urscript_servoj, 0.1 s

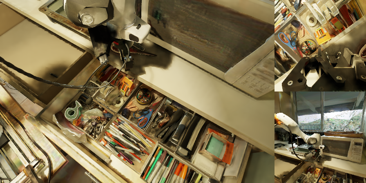R joints -6 24 -19 -108 10 131 0, 572 -257 260, -2 0 -100, 52 85 -1, 58. Camera 312 -543 757, 34 29 -89, 64 -77 0
servoj([-0.1107, 0.4186, -0.3377, -1.8863, 0.1812, 2.2853, 0.0038])
rq_move(87)

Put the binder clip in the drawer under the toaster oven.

servoj([-0.1107, 0.4066, -0.3356, -1.9159, 0.1883, 2.3274, -0.0128])
